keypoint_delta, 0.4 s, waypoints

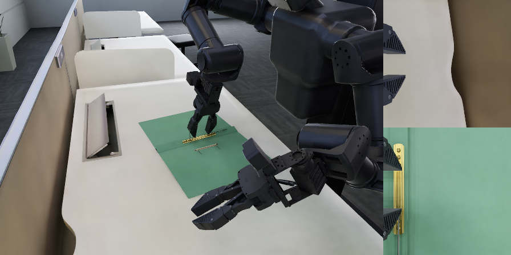R 36 570 926, -13 96 26, 90 0 44, 54. L 18 486 431, -82 56 -7, -6 3 100, 31. Camera 609, 0 51 86, 100 0 0

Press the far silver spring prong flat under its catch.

R501497498525499513476499489 L500500500500500496500500505
